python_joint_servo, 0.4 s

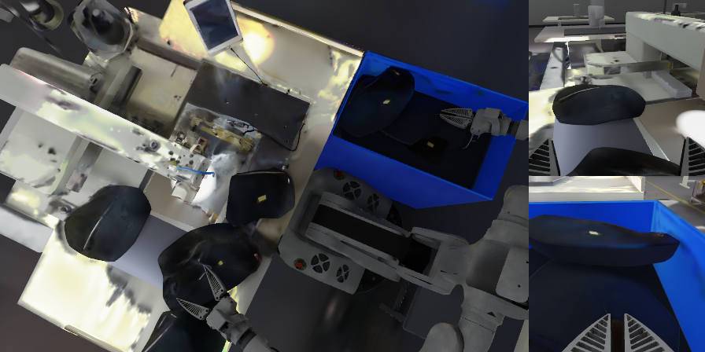R joints -147 -5 58 -97 32 9 58, 147 -587 -52, 89 1 -45, 1 -100 0, 9. L joints 56 60 6 -89 -55 44 -16, 762 416 210, 90 -23 -37, -25 -97 1, 119. Camera 617 174 1462, 7 -14 -99, -91 -42 0
right.servo_j([-2.557, -0.093, 1.011, -1.686, 0.566, 0.154, 1.004])
right.gripper.move(0.009)
left.servo_j([0.982, 1.050, 0.101, -1.549, -0.959, 0.763, -0.273])
left.gripper.move(0.119)

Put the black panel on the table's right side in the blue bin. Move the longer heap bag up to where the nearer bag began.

right.servo_j([-2.504, -0.153, 1.005, -1.554, 0.554, 0.200, 1.029])
right.gripper.move(0.000)
left.gripper.move(0.120)
